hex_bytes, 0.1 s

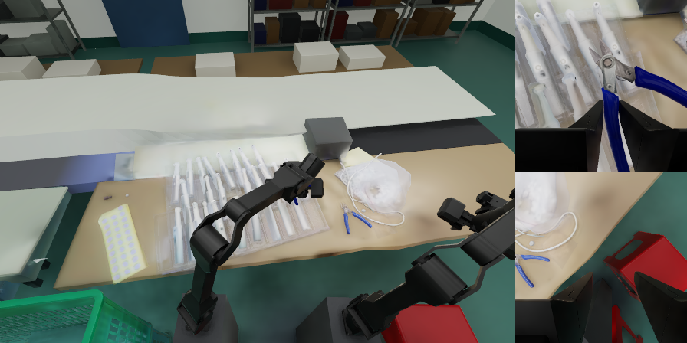R 582 627 301, 13 96 27, 77 8 -63, 40. L 130 694 495, 11 83 55, 99 -10 -6, 13. Camera 843, 1 77 64, 100 -1 0

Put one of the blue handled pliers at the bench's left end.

8008008008008008008778306957F8855801799FFF
